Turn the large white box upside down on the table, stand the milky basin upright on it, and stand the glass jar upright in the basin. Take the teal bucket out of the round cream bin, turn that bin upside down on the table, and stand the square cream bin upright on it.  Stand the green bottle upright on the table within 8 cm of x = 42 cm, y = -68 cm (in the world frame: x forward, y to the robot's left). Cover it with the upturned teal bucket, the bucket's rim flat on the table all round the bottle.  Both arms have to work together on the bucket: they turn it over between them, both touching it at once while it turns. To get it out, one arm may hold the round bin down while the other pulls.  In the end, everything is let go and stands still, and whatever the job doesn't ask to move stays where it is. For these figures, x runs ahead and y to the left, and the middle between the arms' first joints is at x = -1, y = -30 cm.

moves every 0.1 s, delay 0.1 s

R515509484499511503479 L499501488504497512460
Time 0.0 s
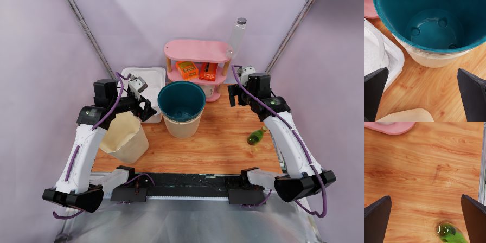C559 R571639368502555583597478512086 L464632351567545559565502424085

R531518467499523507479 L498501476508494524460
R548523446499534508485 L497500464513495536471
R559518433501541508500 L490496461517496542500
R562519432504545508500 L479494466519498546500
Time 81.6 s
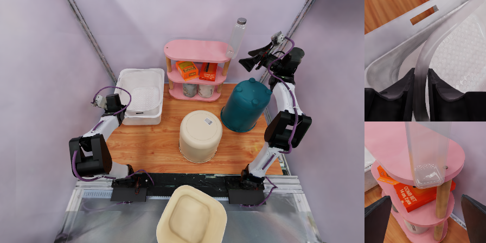C559 R578616414428490568568502573086 L401682379451554568547452574014

L487507457498498496490
L492497469497499496490
L497487482497500496490
L502475494498500497490
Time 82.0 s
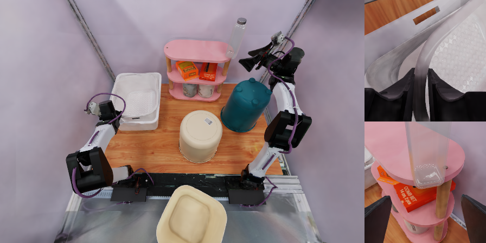C559 R578616414428490568568501573086 L397682369450557565545453576014

L503461501500500497490
L502444503503500497490
L501431504505500498490
L501417506507499498490
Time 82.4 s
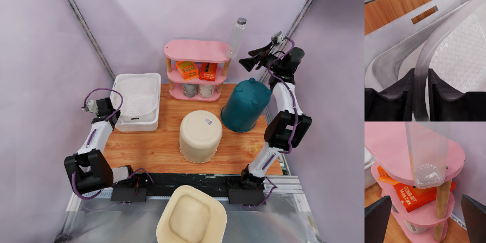C559 R578616414428490568568501573086 L397677367451564560545460580014

L500404509511499499490
L499394512514499500490
L499394512515499500490
L500422510513499499490
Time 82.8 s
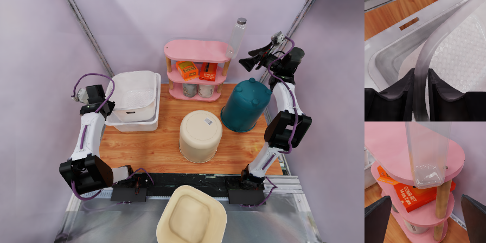C559 R578616414428490568568501573086 L397654368451563560545460580014

L501450507511499498490
L501471505509499498490
L501475506510499498490
L500469511513499499490
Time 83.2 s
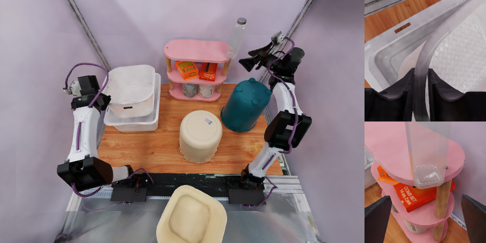C559 R578616414428490568568501573086 L397651366452567557545463581014

L499463514516499500490
L499462515517499500490
L499465514516499500490
L500473511513499500490
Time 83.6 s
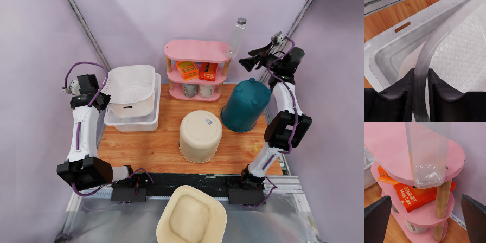C559 R578616414428490568568501573086 L397647368452564560545459579014

L500481507510499500490
L500488504506499500490
L499494502503500500490
L499498501
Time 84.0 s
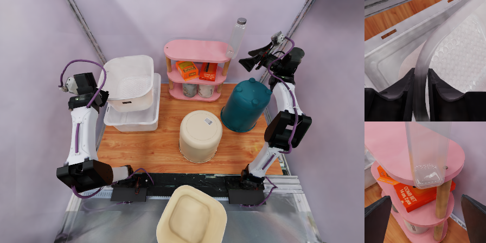C559 R578616414428490568568501573086 L397642370451558565544452576014

hold
hold
hold
hold
